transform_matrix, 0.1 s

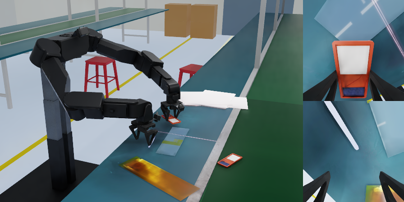R 654 -231 48, -1 1 -100, 92 -40 -1, 83. L 685 74 46, 0 0 -100, -63 -78 1, 52. Base. Camera 1258 -1613 793, -35 87 -34, 93 38 0
right matrix: 0.402 0.916 -0.006 0.654 0.916 -0.402 0.006 -0.231 0.003 -0.007 -1.000 0.048; gripper: 0.083
left matrix: 0.776 -0.631 -0.004 0.685 -0.631 -0.776 -0.004 0.074 -0.001 0.006 -1.000 0.046; gripper: 0.052
base: 0.000 0.000 0.000

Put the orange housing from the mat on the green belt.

right gripper: 0.084
left matrix: 0.775 -0.631 -0.005 0.685 -0.631 -0.775 -0.004 0.074 -0.001 0.006 -1.000 0.046; gripper: 0.011
base: 0.010 0.001 0.000
